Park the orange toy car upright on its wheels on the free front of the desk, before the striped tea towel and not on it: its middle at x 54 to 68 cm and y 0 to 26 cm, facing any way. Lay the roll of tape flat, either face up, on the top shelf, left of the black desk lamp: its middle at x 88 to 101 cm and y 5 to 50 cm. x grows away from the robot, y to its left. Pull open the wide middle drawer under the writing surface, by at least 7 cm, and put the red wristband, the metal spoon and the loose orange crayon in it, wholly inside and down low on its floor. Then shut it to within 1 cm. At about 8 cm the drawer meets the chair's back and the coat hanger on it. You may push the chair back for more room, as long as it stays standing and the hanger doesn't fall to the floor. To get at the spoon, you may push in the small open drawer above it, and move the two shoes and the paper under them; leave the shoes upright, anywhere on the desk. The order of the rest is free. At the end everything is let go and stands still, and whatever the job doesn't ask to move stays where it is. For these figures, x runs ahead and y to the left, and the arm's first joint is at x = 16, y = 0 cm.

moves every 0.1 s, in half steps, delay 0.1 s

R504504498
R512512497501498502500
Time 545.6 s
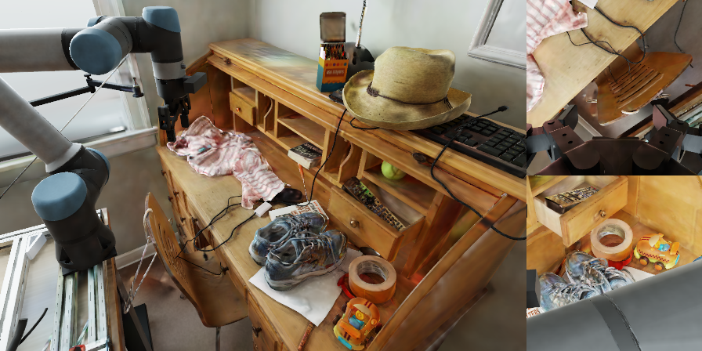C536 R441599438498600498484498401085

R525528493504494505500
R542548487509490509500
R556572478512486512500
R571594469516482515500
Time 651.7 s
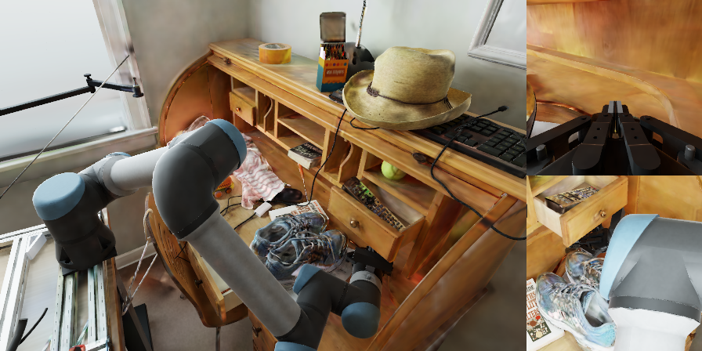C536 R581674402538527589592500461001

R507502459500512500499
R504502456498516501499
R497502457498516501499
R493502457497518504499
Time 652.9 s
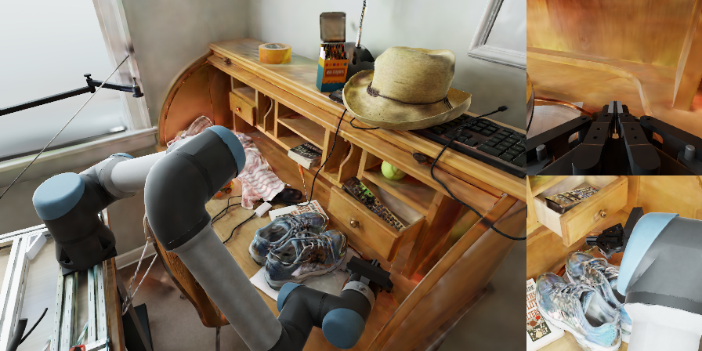C536 R580674389553531579583500444001

R483500455494520505499
R483500455494518505499
R481500456494518505499
R481500456494518507499
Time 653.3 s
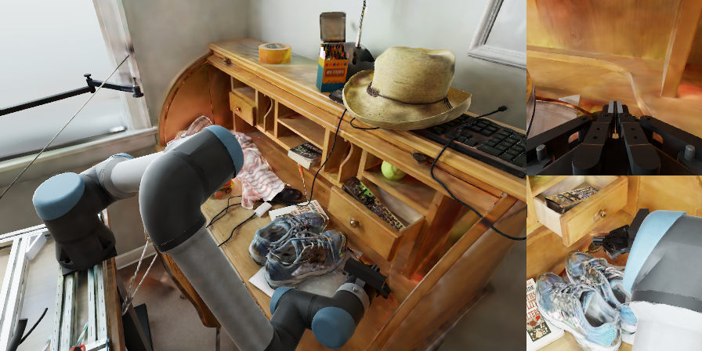C536 R578674384559534574578500438001

R481500456494520507499
R483500455494520507499
R485500454494520507499
R488500455494520507499
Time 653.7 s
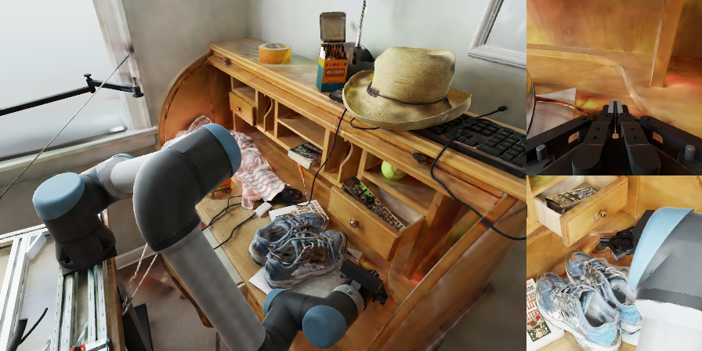C536 R576674379563537568573500432001

R489500454494520507499
R491500453494520507499
R491500453494520507499
R491500453494520507499
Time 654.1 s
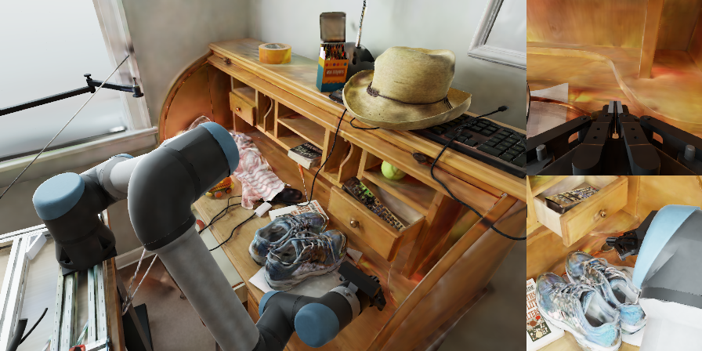C536 R575674375567540562568500427001

R491500453494520507499
R491500453494522507499
R491500453494522507499
R490500451496522506499
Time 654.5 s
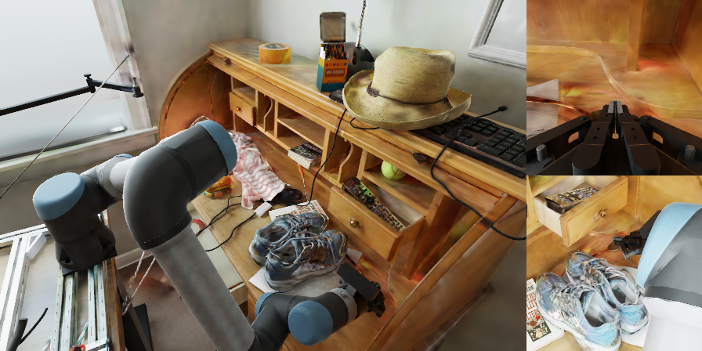C536 R575674370571543556562500421001

R490500451497522508499
R490502451497524508499
R489502452497524508499
R487502453497524508499
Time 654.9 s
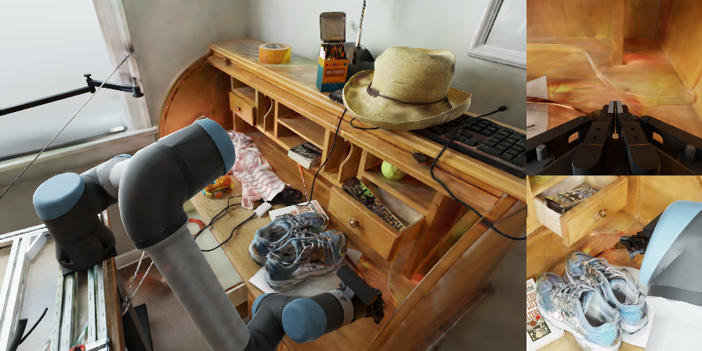C536 R574673365575545549555500416001

R487502453495524509499
R483502455497526508499
R480502457497526508499
R476502458496528506499
